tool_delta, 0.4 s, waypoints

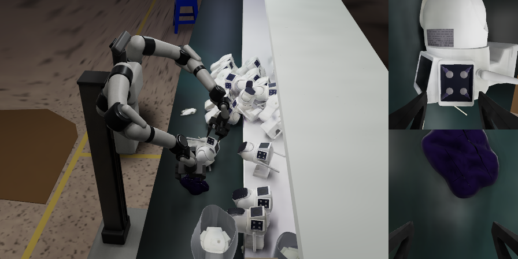R -16 1172 1327, 0 97 25, 100 0 -1, 84. L 94 1154 1617, -39 92 -7, -92 -38 12, 56. Camera 1278, 0 56 83, 100 0 0

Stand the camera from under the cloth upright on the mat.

R500500500500500500501 L501503508499500501500
